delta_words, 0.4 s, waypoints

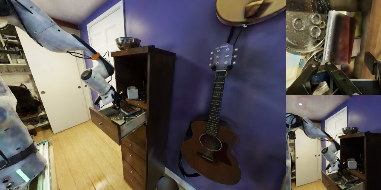R -144 284 645, 39 73 55, 44 -68 59, 53. Camera 489, 0 30 96, 100 0 0

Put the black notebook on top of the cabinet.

R left 13 down 50 away 23 tipnear 4 tipleft 3 open 3
